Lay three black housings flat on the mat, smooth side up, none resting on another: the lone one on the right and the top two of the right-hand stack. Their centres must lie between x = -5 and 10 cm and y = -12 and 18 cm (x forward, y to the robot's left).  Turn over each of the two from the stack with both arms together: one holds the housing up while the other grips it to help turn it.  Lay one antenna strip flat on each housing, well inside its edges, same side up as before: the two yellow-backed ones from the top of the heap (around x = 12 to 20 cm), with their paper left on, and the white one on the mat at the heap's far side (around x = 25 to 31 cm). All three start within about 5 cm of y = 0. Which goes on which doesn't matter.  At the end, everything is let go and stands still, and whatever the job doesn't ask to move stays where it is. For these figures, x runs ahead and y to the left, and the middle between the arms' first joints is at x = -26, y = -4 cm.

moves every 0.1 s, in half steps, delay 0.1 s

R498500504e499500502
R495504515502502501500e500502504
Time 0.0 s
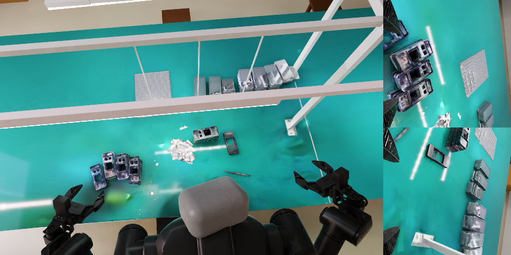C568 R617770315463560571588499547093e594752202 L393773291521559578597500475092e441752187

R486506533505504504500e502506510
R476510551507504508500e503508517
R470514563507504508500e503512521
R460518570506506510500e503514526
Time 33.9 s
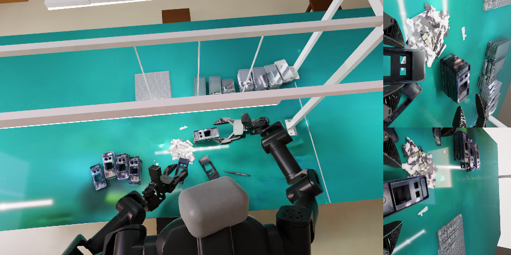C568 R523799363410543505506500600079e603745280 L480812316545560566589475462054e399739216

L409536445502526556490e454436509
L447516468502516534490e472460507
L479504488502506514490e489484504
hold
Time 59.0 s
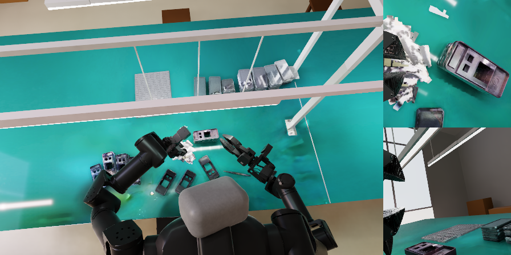C568 R534780350424491565481598492039e611754235 L488813345536590526558501418017e418742271

L499504497
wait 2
L502514501
L504526502
L506532501
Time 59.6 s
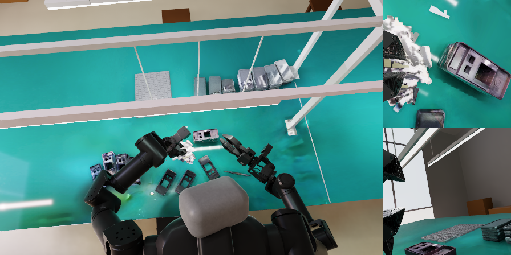C568 R534780350424491565481598492039e611754235 L488815346536590526558501418017e419742271

L505528498498502499500
L504526500
L503524504
L505520503
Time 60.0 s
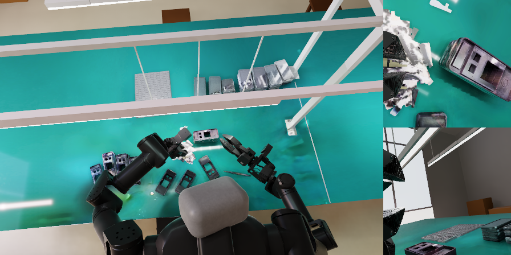C568 R534780350424491565481598492039e611754235 L489820346536590525557500418017e420743271

L506516501
L504512500e499496506
L502510501e497494505
L498508499500502500489
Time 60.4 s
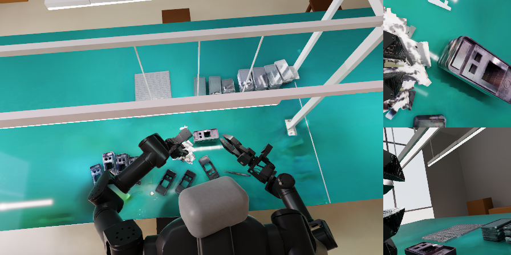C568 R534780350424491565481598492039e611754235 L490822346536590525557500418017e421743271

L497508496499502502489
L498508495499502502493
L500508491
L499506493
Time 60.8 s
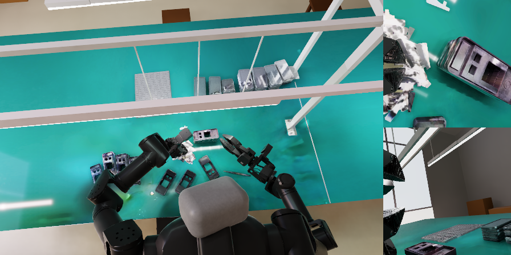C568 R534780350424491565481598492039e611754235 L490822347536590526556501417004e420742272

L499506493
L499506493
L499498493
L499490493
L500480496
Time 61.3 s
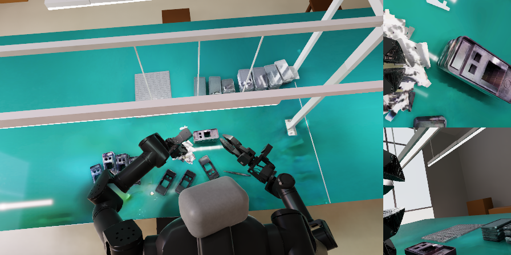C568 R534780350424491565481598492039e611754235 L490822346536590525556500417004e420742272

L498470504
L499462511
L498462510
L498474508
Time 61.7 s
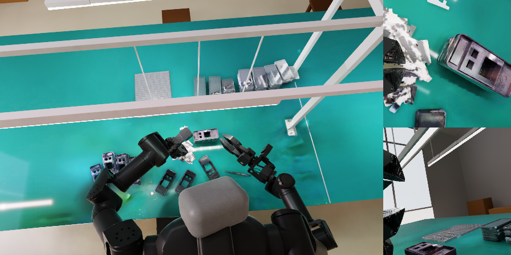C568 R534780350424491565481598492039e611754235 L490817345536590524556500417004e420741273

L498486508
L497494507
L497494507
L497494507
L500494504
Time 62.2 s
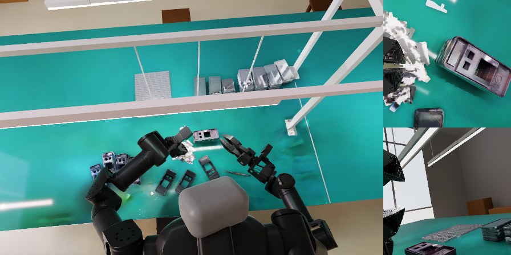C568 R534780350424491565481598492039e611754235 L489816346536590524556500417004e419741273

L501496503
hold
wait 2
L495500497502500501500e491496496
L484502483508504502500e466482488
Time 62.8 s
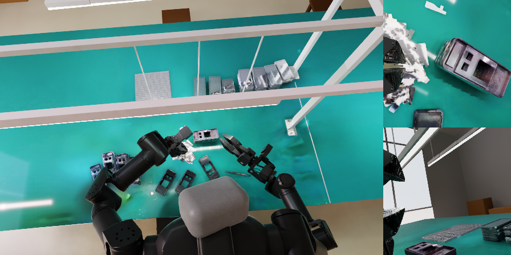C568 R534780350424491565481598492039e611754235 L489815346536590525556501417004e416739272

L467506458512510503500e432464475
L449512420511510505500e411446460
L438514389505502504500e400430444
L429514360497492501500e402420431
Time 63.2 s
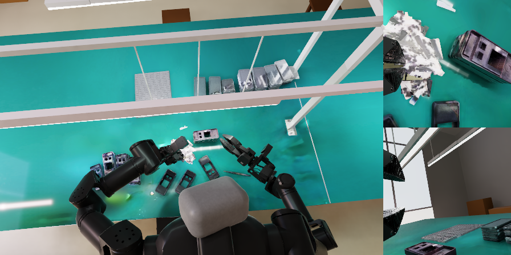C568 R534780350424491565481598492039e611754235 L482816333536588531553508416004e403730264

L425508351492482498500e412418420
L427502355487476498500e428422419
L441496381487474498500e450438432
L465496424492482498500e470460455
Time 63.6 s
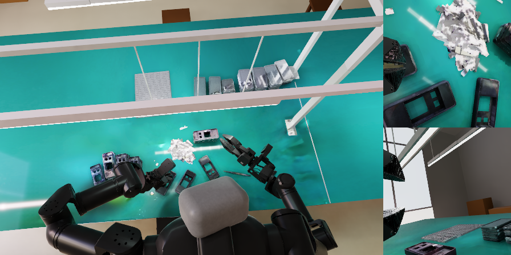C568 R534780350424491565481598492039e611754235 L468816306533589531566502425004e389717252

L485500466496492500500e489484481
L497500492
hold
hold
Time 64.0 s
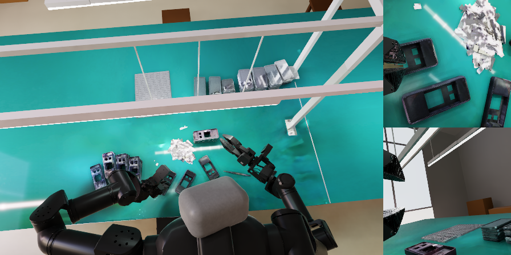C568 R534780350424491565481598492039e611754235 L467816302531590530569500428004e387714248

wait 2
L501508498
L501516498
L499520497
L500516496
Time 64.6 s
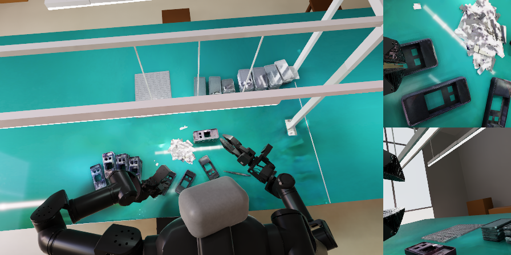C568 R534780350424491565481598492039e611754235 L466818302531590530569501428004e387714248

L499512497
L501512498501502498500
L501510498500502500512
L500506496498500499512
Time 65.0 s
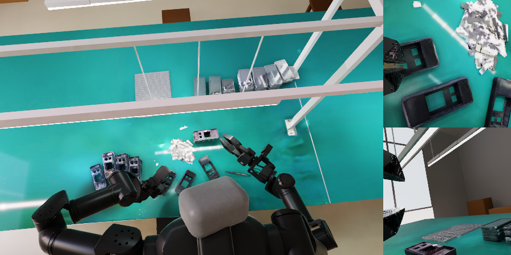C568 R534780350424491565481598492039e611754235 L466820302532590531568501427006e387715248

L501502498498500499510
hold
hold
hold
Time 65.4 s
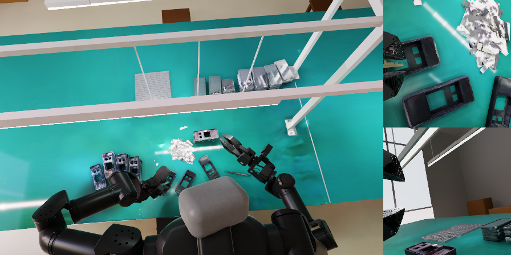C568 R534780350424491565481598492039e611754235 L467820302532590530568500427016e387715248

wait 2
L498494499
L498488499
L500476500502500501506
L502470501502500501506
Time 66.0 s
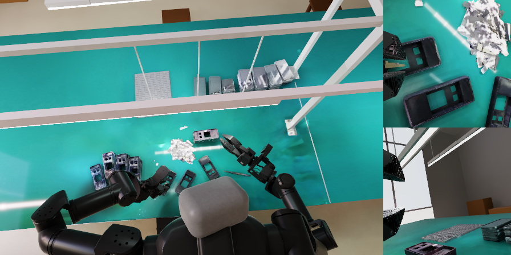C568 R534780350424491565481598492039e611754235 L466818301532590530568500427017e387714248

L502468501502500501505
L501480503
L501492503
hold
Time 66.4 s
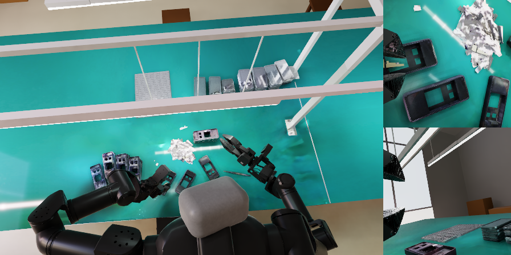C568 R534780350424491565481598492039e611754235 L466814302531590530568501427021e386713248

hold
L500500509e500500500
L503504530504502497500e504506511
L508510562507504494500e511516523
L511514594509506495500e520524536
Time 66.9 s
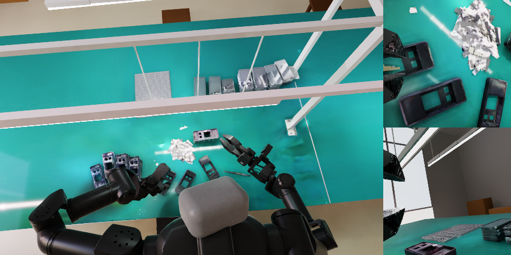C568 R534780350424491565481598492039e611754235 L467815307534589531567501426021e388715251

L514514620512508494500e528532549
L518512639513510495500e537534557
L519510646513512495500e545534564
L525502652513514495500e552534567
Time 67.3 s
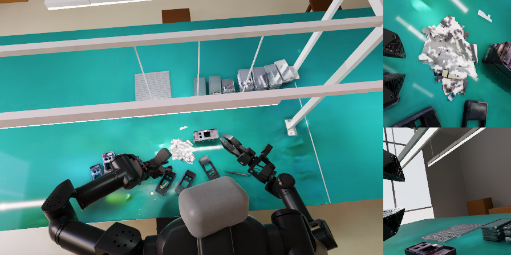C568 R534780350424491565481598492039e611754235 L470818332539585535561504421021e394720261

L523500648511512496500e559532568
L527496639508514497500e567530569
L524496627505514498500e572526567
L525494610500514500500e574522564
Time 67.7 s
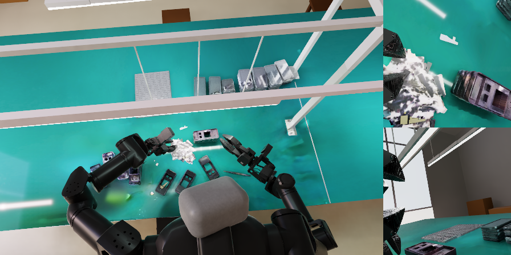C568 R534780350424491565481598492039e611754235 L475818359545582534552507415021e406726274

L522498588497512501500e575516558
L524498571495512502500e573512550
L519502549492510503500e568508543
L519500535492508503500e561504535
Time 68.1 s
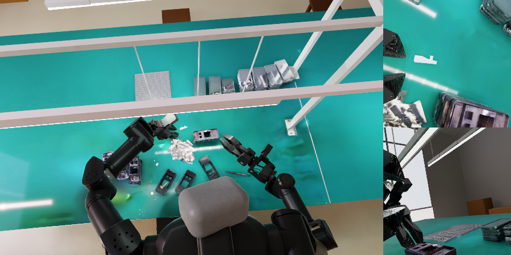C568 R534780350424491565481598492039e611754235 L478819373546585526544504410021e420729284

L516500523492508503500e552502527
L513500515493506501500e539502521
L509500509e523500511
L503500504e507500503
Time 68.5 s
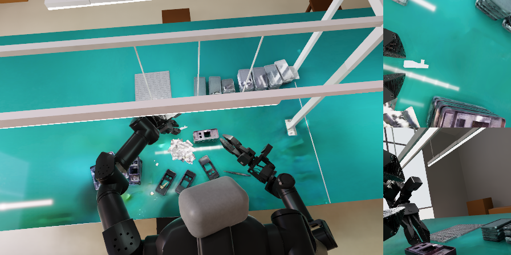C568 R534780350424491565481598492039e611754235 L480819376546586520540500408021e428730288

hold
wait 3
L509508504
L514516509
L516522508
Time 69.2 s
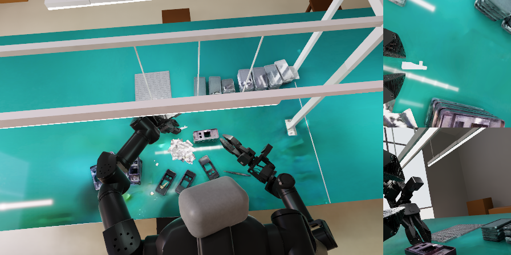C568 R534780350424491565481598492039e611754235 L482820377546586521540501408021e430730289

L510518502
L506516501
L504518500
L505516498
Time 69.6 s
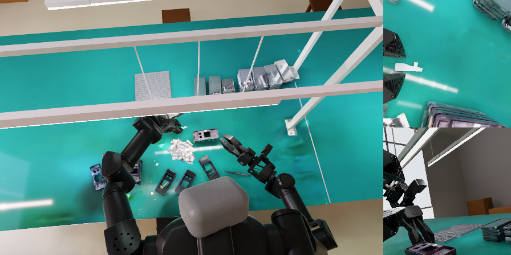C568 R534780350424491565481598492039e611754235 L483823379546586521540501408021e434730290

L502512496
L500508496499500502486
L500508496499500502486
L500508496499500502489
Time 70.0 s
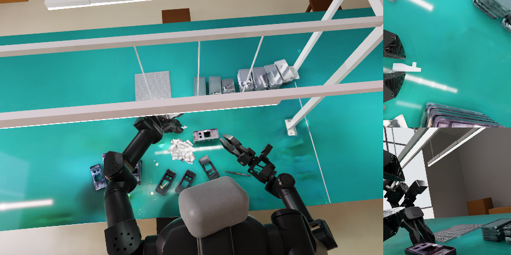C568 R534780350424491565481598492039e611754235 L484823379546586521540501408012e435731290

L498508495
L498508495
L498508495
L498500495497500501504
L498492495
L497482496499500502490
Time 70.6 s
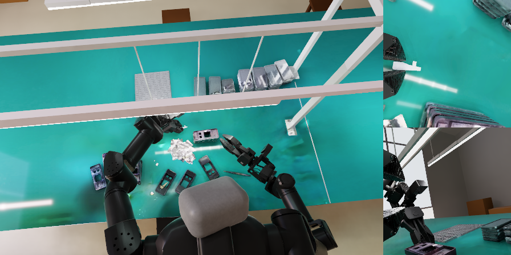C568 R534780350424491565481598492039e611754235 L484823378546587520540500408012e435730290

L498470499
L500462504501500498504
L502462505
L500474504
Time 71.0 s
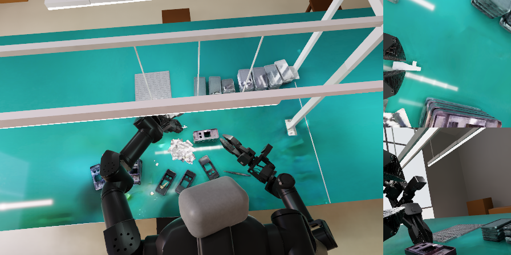C568 R534780350424491565481598492039e611754235 L483818377545587520540500408012e432729290

L502486505501500498490
L501494503
L501494503501500498504
L503492504
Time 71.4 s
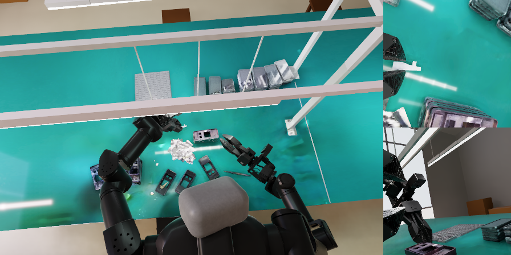C568 R534780350424491565481598492039e611754235 L483817378545587520540500408012e431729290

L501494503
L501496503500500500490
L501496503
L501498503500500500504
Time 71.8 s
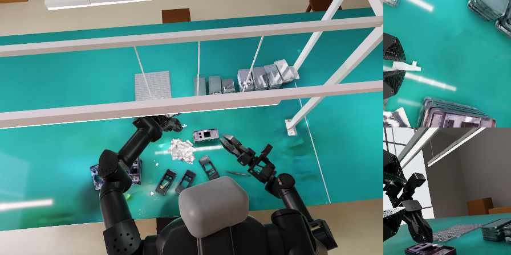C568 R534780350424491565481598492039e611754235 L484816378546587520540500408012e431728290

hold
hold
L503500499500500500490
hold
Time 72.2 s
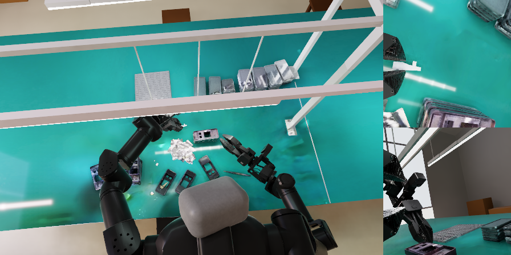C568 R534780350424491565481598492039e611754235 L483816378546587520540500408012e431728290

L501500498500500500504
hold
hold
L498502499500500500490
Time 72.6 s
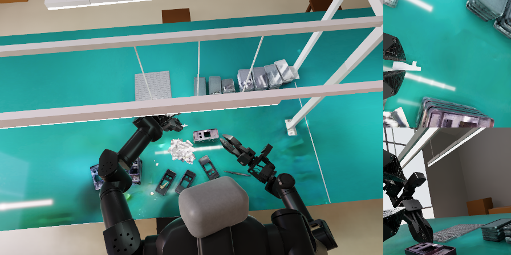C568 R534780350424491565481598492039e611754235 L484816378546587520540500408012e431728290

L498502499
L497500501500500500504
hold
hold
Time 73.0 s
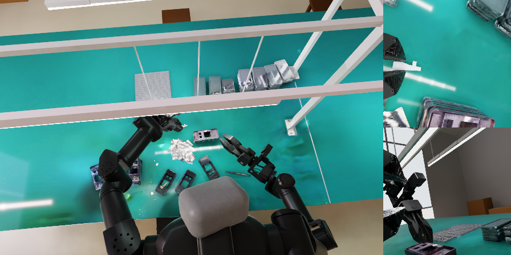C568 R534780350424491565481598492039e611754235 L484816378546587520540500408012e431728290

L500498500502500501490e496500498
L502498501504500500504e490498498
L509498500509500500500e483498494
L512496499513502500490e474498490
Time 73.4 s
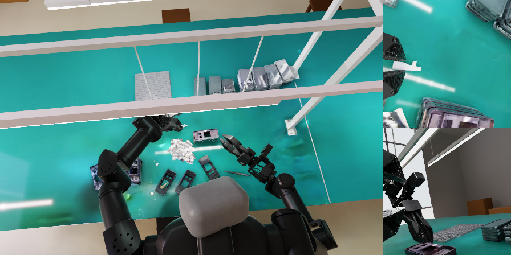C568 R534780350424491565481598492039e611754235 L484816378546586523540503409012e429728289

L518492491516502499490e465496485
L519494478516500499504e458494482
L523498462514500498500e453492478
L524502445512500497500e448490473
